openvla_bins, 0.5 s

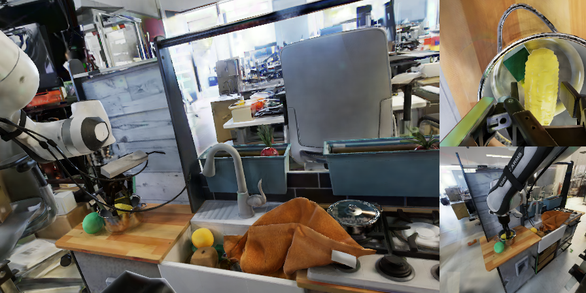R -304 198 831, 19 94 30, -53 35 -77, 51. Camera 424, -19 -94 -30

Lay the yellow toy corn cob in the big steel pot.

114 65 93 128 128 128 146
